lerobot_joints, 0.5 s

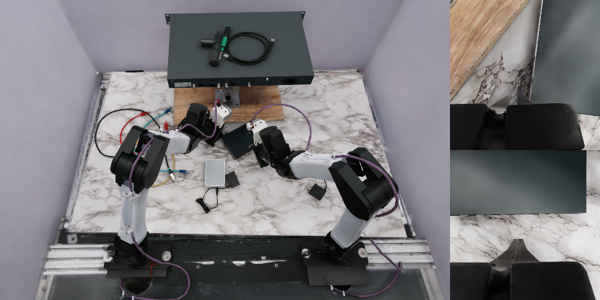R joints 34 99 44 13 6 -3, 348 -93 31, 66 32 -67, 51 -86 9, 0. L joints -25 120 65 19 21 13, 441 45 19, 53 -64 -56, -76 -65 2, 0. Camera -156 40 965, 49 -1 -87, -2 -100 0
{"right_j1.pos": 33.7, "right_j2.pos": 99.0, "right_j3.pos": 44.4, "right_j4.pos": 12.8, "right_j5.pos": 6.2, "right_j6.pos": -2.9, "right_grip.pos": 0, "left_j1.pos": -24.9, "left_j2.pos": 119.5, "left_j3.pos": 65.1, "left_j4.pos": 18.6, "left_j5.pos": 21.4, "left_j6.pos": 12.6, "left_grip.pos": 0}

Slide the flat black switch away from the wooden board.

{"right_j1.pos": 35.1, "right_j2.pos": 98.3, "right_j3.pos": 43.4, "right_j4.pos": 15.3, "right_j5.pos": -1.5, "right_j6.pos": -3.1, "right_grip.pos": 0, "left_j1.pos": -24.8, "left_j2.pos": 118.9, "left_j3.pos": 64.9, "left_j4.pos": 21.5, "left_j5.pos": 21.6, "left_j6.pos": 12.4, "left_grip.pos": 0}
